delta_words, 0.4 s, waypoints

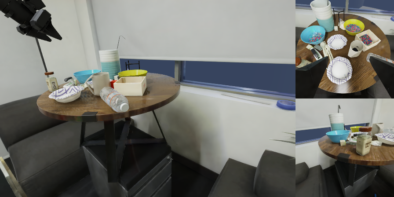R -367 -34 609, 44 68 59, 82 -2 -58, 86. Camera 230, -2 36 93, 100 5 0

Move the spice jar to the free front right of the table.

R left 108 down 63 away 75 tipnear 7 tipleft 6 close 5
